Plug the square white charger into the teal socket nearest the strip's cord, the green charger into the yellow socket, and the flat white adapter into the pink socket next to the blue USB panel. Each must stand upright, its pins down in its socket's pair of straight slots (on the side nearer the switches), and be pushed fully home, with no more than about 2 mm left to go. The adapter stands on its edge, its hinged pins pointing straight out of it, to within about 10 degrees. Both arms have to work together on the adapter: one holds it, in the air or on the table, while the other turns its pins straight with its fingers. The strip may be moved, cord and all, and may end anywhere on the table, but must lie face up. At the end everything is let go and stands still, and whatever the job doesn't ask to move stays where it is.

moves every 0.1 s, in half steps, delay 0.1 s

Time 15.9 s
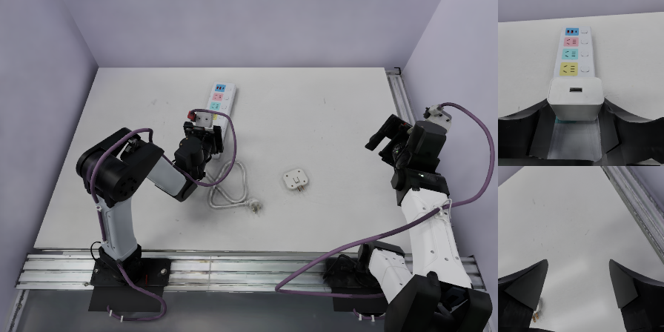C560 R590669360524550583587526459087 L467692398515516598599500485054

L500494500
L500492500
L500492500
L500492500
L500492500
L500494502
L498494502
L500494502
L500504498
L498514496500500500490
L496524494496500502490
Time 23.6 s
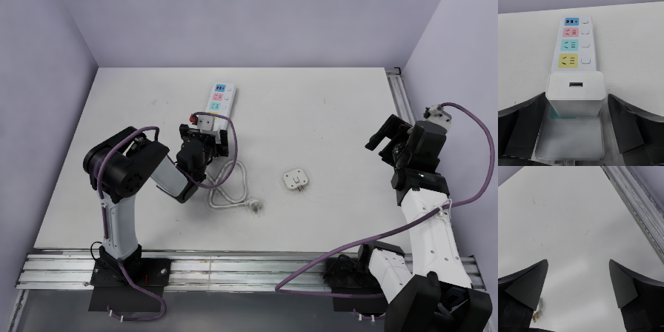C560 R590669360524550583587526459087 L467696397515518597599501485087

L500484502506500496500
L502484500506500496500
L502484502506500496500
L502478502506500496500
L502474504
L502444502
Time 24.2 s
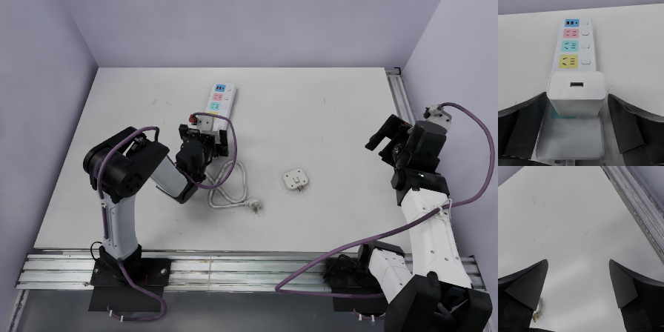C560 R590669360524550583587526459087 L467695397515517597599500485087

L502414502
L507386514498500500500
L509380524492500502500
L525418563473500511500
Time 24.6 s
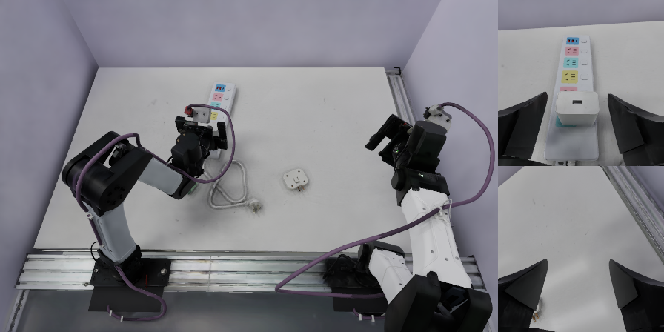C560 R590669360524550583587526459087 L468679399516512598599498485087

L535460590453502518500
L532514608433504526500
L526560607417506530500
L508618580403506531500
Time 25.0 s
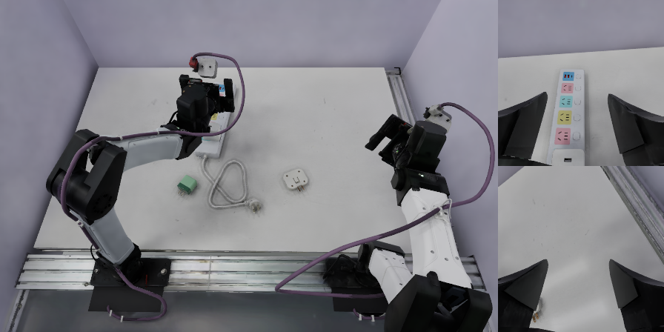C560 R590669360524550583587526459087 L475662419514524596599498486087

L497646554397506529500
L479658517399504523500
L470652496403502519500
L467628474419500514500
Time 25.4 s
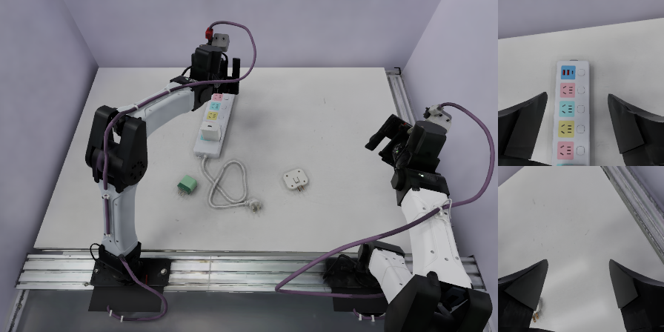C560 R590669360524550583587526459087 L474679432511560579599502485087

L470600462434500509500
L480566455454500506500
L488534465470502504500
L497512478484502503500
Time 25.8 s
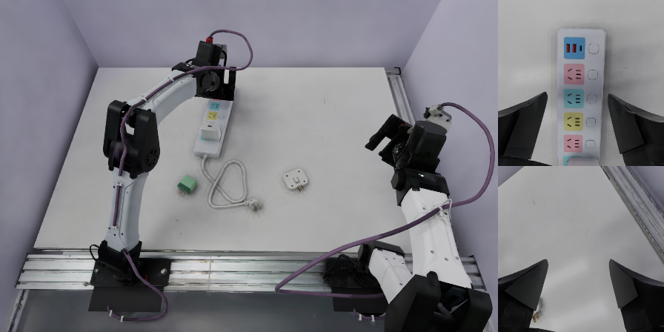C560 R590669360524550583587526459087 L470691430507577563599502486087

L499506488490502503500
L499506490492502502500
L498506492492500502500
L500504494
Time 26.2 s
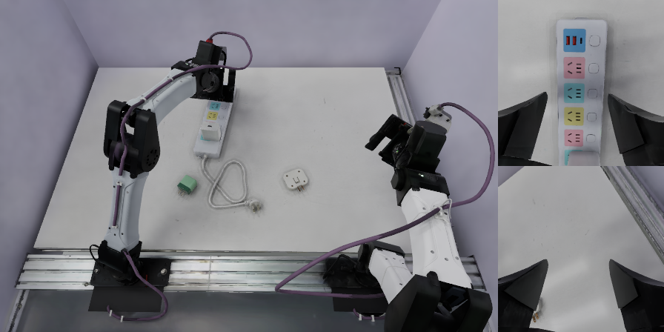C560 R590669360524550583587526459087 L470692428507580560599502485087

L500506496
L500506496
L498504498
hold
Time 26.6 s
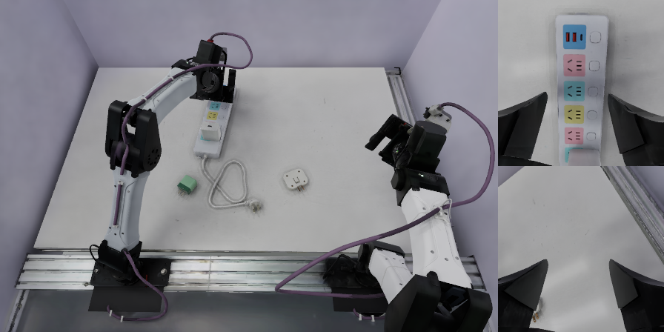C560 R590669360524550583587526459087 L469693427507581558599502485087

hold
L502496502
L502496502
L500496502
L500496502
L500496502
L502498502
L500498502
L502506502
L504512504502502498500
L506528504
L508542502
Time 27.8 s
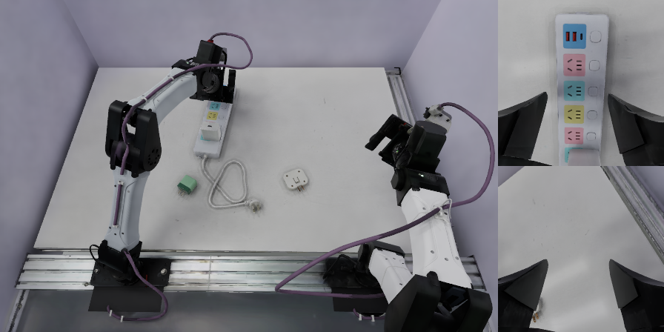C560 R590669360524550583587526459087 L470692428507581559599502485087

L506548498
L504550496
L504546498
L504544498
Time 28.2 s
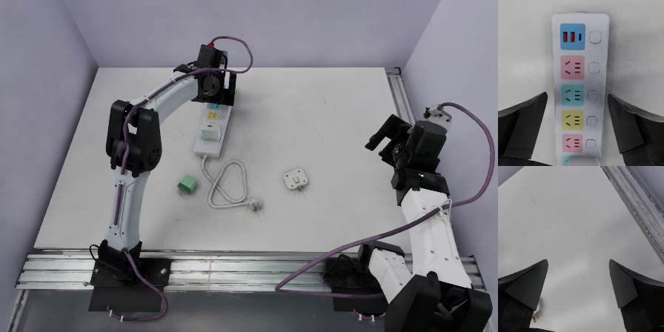C560 R590669360524550583587526459087 L470697428507580559599502485087

L504542496
L504538496
L502538494
L502538494
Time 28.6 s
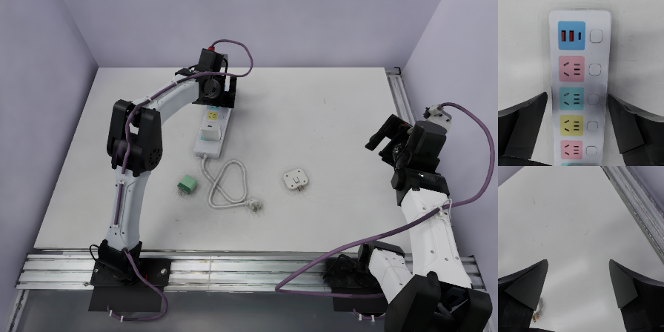C560 R590669360524550583587526459087 L470699428508580559599501485087

L502538492
L502534494
L502530494
L502526494
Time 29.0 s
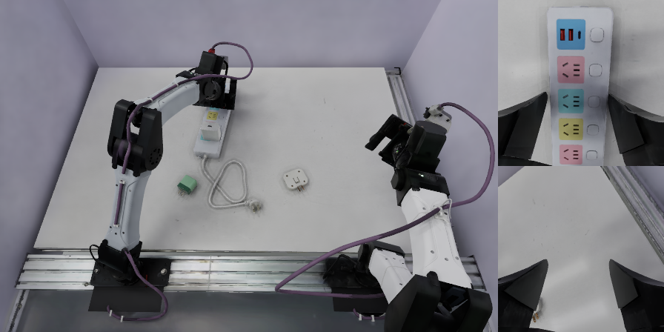C560 R590669360524550583587526459087 L470701428508580559599501485087

L502524492
L502524492
L501524490
L502520492
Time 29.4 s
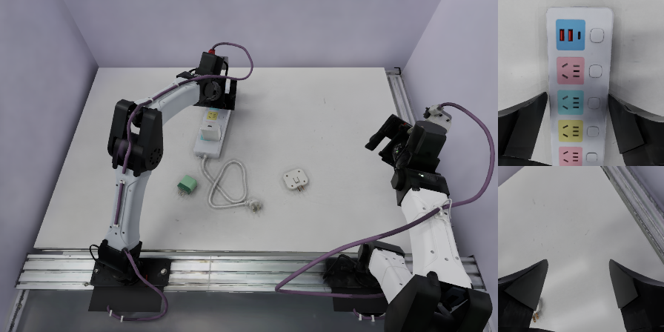C560 R590669360524550583587526459087 L470702428508580559599501485087

L502514494
L504506498
hold
L504498500
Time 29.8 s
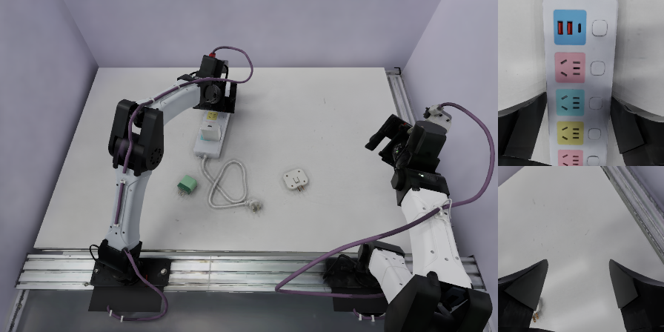C560 R590669360524550583587526459087 L470704428507581558599502485087

hold
hold
hold
L502498500500502500460
L502498500500502500460
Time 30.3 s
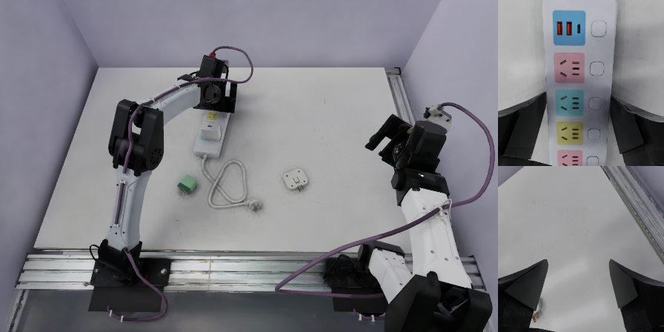C560 R590669360524550583587526459087 L470704428508581558599501485080

L500498500500502500460
L500498500502502500460
L498498500500502500460
hold
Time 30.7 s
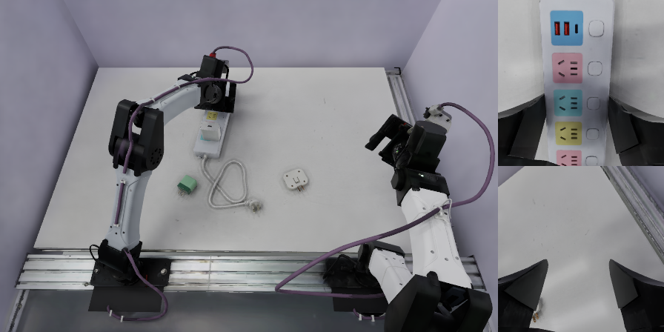C560 R590669360524550583587526459087 L470704428508581558599501485080

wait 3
L504498492
L507496486
L518496467
L529496446
L542496424
L553494405496498502490
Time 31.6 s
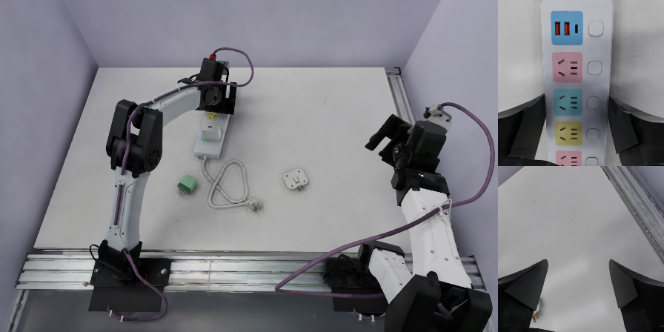C560 R590669360524550583587526459087 L472704426509579561599501484080

L544494422494498502490
L540494420494496500490
L536496420494494500490
L519494435494492500490
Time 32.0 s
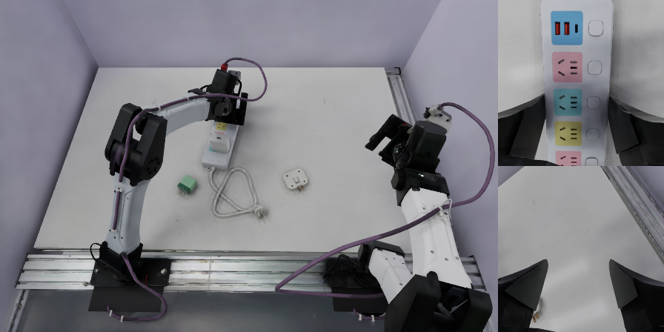C560 R590669360524550583587526459087 L480704414510579561598502482080

L528494424492492500490
L534494418494492500490
L522494429494492500490
L530494420492492500490
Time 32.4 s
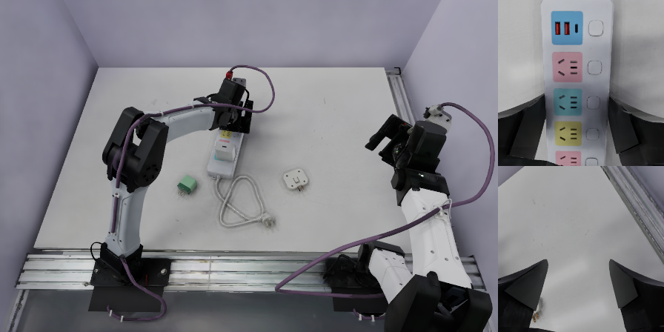C560 R590669360524550583587526459087 L485704406509579561598503482080

L532494420494492500490
L521494433494492500490
L520494429492492500490
L519494437492492500490
